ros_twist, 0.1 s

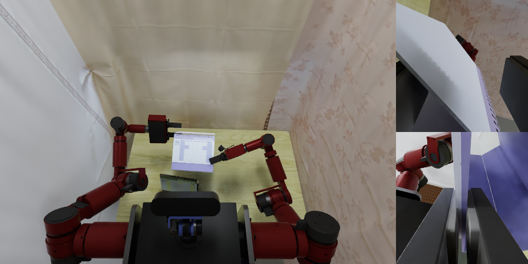R 347 -87 289, -31 94 -16, 39 -3 -92, 4. L 515 77 291, 2 -100 -10, 28 -9 96, 50. Camera -97 -36 1229, 54 1 -84, 0 -100 -1

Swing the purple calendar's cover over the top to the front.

right_twist: {linear: {x: 0.000, y: 0.000, z: 0.000}, angular: {x: 0.00, y: 0.00, z: 0.00}}
right_gripper: {position: 0.000}
left_twist: {linear: {x: 0.032, y: 0.003, z: 0.035}, angular: {x: -0.07, y: -0.60, z: 0.06}}
left_gripper: {position: 0.042}
